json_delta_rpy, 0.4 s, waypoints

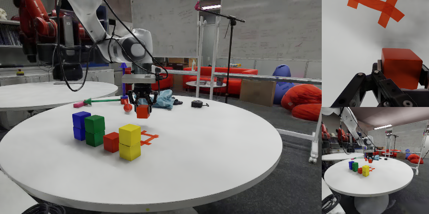R 664 -20 68, 0 -1 -100, -44 90 -1, 50. Camera 14 -579 322, 79 56 -26, 58 -81 0

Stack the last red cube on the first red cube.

{"arm": {"position": {"x": -178.7, "y": -57.1, "z": 36.8}, "rotation": {"roll": 0.6, "pitch": 0.2, "yaw": -20.9}, "grip": 0.12}}
